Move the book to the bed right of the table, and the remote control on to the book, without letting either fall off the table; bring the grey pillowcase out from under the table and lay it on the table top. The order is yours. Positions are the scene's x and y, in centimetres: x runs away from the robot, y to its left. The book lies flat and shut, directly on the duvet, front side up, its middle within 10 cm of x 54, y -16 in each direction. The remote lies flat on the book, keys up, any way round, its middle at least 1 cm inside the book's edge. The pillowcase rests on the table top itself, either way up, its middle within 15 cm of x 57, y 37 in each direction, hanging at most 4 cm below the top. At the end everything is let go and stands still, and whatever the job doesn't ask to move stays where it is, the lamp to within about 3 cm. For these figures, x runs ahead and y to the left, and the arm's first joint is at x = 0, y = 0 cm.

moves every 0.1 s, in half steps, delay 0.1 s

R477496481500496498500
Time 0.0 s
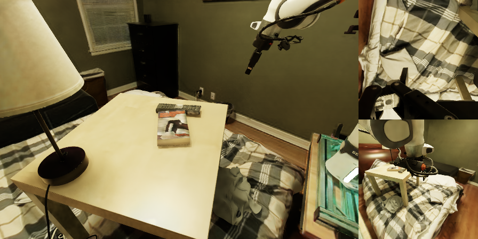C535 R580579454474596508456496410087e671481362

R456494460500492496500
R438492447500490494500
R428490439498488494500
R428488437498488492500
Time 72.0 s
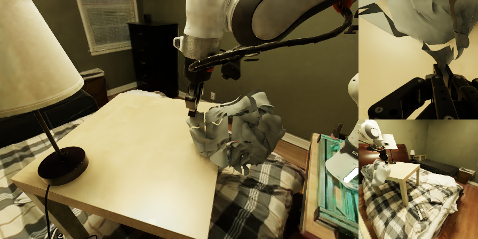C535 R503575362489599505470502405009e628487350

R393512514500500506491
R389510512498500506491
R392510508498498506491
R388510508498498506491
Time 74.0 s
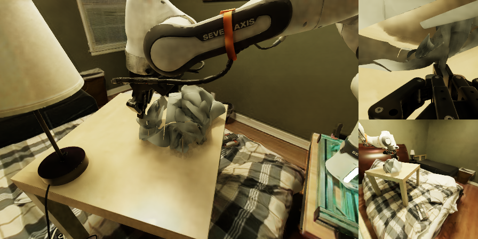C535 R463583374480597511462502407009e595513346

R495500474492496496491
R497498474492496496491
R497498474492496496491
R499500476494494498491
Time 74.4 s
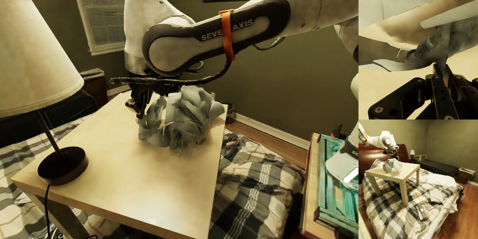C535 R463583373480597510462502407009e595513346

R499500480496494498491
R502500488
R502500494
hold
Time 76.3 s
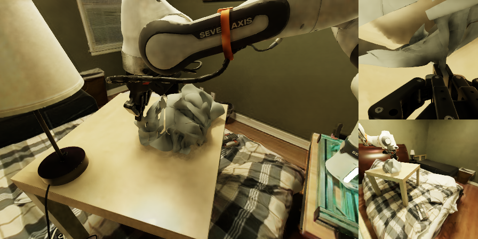C535 R462583370481598507465500407009e594514346

R502500502500500500530
R502500502500500500529
R502500502500500500520
R500498500500500500511
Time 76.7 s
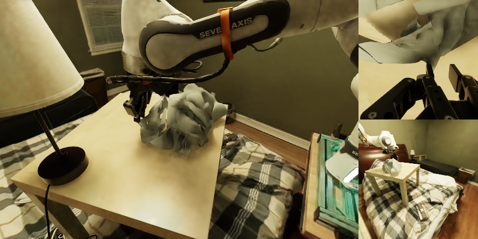C535 R463583370481598507464500407037e594514346

R500496500
R498494498
R498494498
R498494498
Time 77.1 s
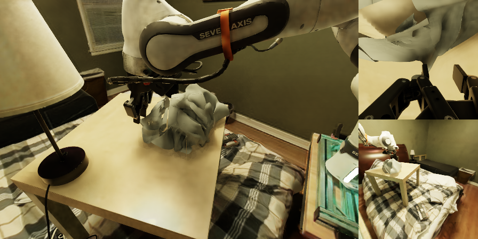C535 R463584370481598507464500407039e594514346

R498494498
R498496498
R498496498
R498496498
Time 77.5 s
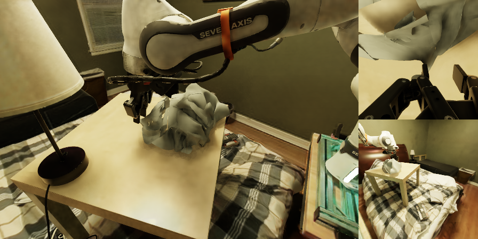C535 R463583370481598507464500407039e594514346

R498482498500500502531
R498468500500500502531
R500450500500500500540
R500436502500500500533
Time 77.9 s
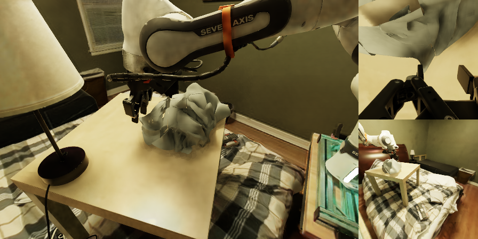C535 R463581370480598507465499406060e595513346

R515416517502502498527
R529404533504502498518
R546394550504502498508
R558388556
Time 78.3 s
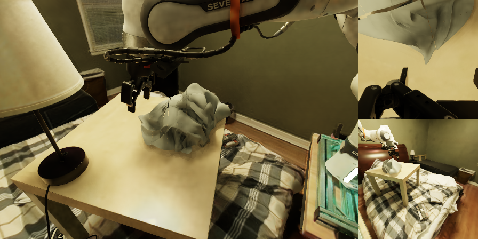C535 R465568373480598507464499407087e598509348

R568388557
R574392555
R557428536
R537462518
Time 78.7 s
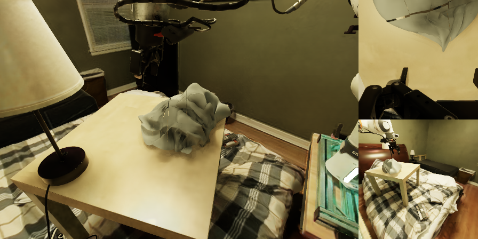C535 R474551381479598507464499407087e604502351

R520492505
R508508500
R504510502
R502504504
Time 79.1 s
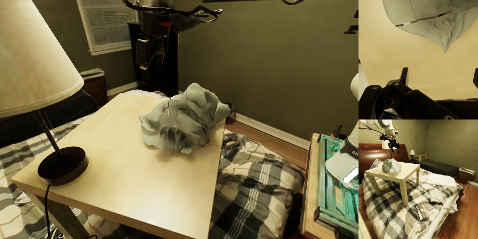C535 R476550381480598506465499406087e606500352

R500500506
R498498506
R498498506
R496500504
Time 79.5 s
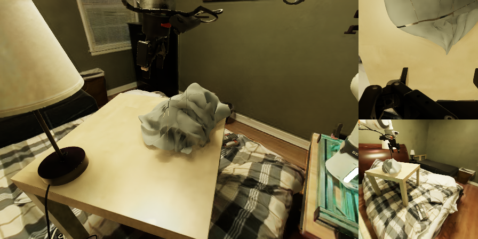C535 R477550381481598507465500406087e607500351

R496502502
R496502500
hold
hold
R496498500
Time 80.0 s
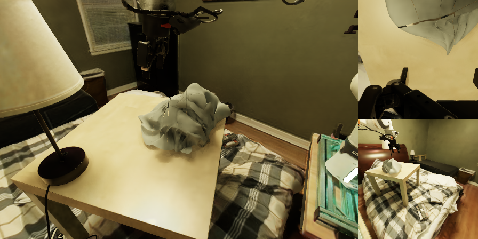C535 R477551382481598508464500407087e606500351

R496496500
R496496500
R496496500
hold
hold
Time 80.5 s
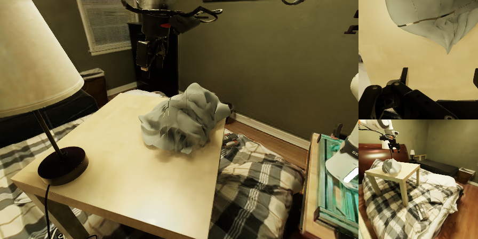C535 R476550382481598508465501406087e606500351

hold
hold
hold
hold
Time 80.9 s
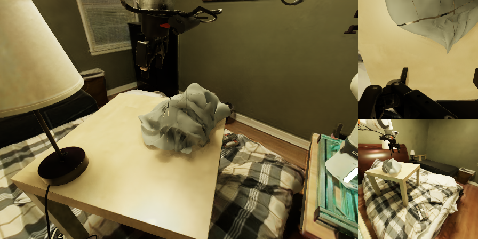C535 R476550382481598508464501407087e606500351

hold
hold
hold
hold
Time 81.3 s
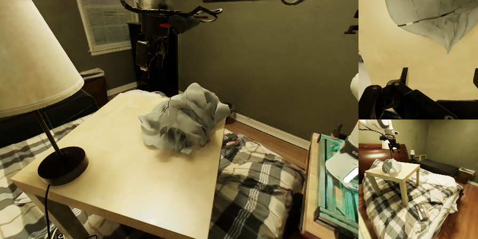C535 R476550382481598508464501407087e606500351

hold
hold
hold
hold
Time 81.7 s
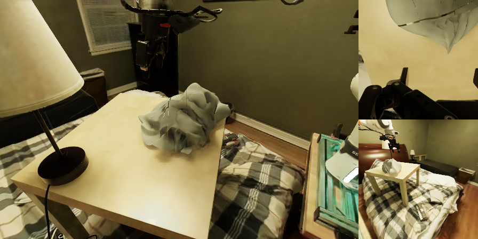C535 R476550382481598508464501407087e606500351

hold
hold
